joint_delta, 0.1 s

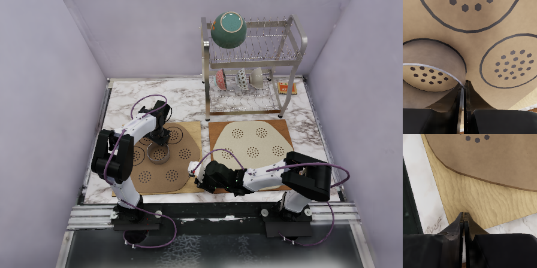R joints 69 94 33 22 -4 -4, 118 51 31, 19 75 -63, 97 -25 0, 0. L joints -16 101 66 -47 -10 -75, 313 212 50, 17 14 -98, 85 -52 7, 5. Camera -165 40 972, 50 0 -87, -1 -100 0

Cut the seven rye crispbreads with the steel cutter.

R500519489478500500500 L492527474502515601495
